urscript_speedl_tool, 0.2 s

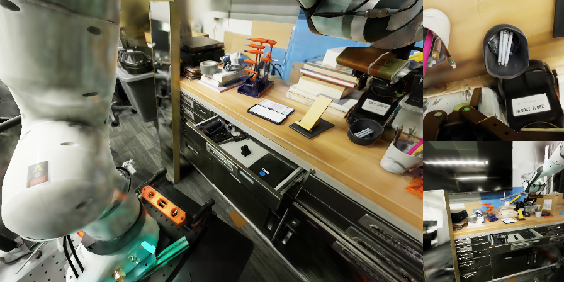R 485 244 484, 38 91 15, -36 0 93, 84. Camera 429, -2 65 76, 100 3 0

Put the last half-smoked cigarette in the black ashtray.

halt
